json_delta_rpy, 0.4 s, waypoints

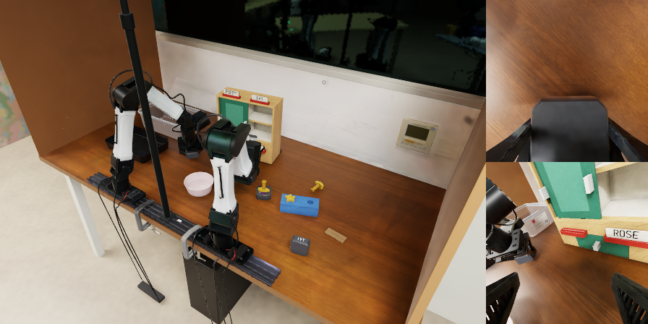R 342 -73 141, 64 74 -22, 67 -67 -32, 92. L 357 204 33, 31 26 -91, 71 -70 4, 60. Camera -598 -742 901, 67 47 -57, 57 -82 -1

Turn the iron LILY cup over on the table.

{"right": {"position": {"x": -43.7, "y": 54.9, "z": -25.0}, "rotation": {"roll": 8.9, "pitch": 8.4, "yaw": 21.2}}, "left": {"position": {"x": 11.3, "y": -16.5, "z": 45.0}, "rotation": {"roll": -21.6, "pitch": -8.5, "yaw": 6.4}, "grip": 0.21}}
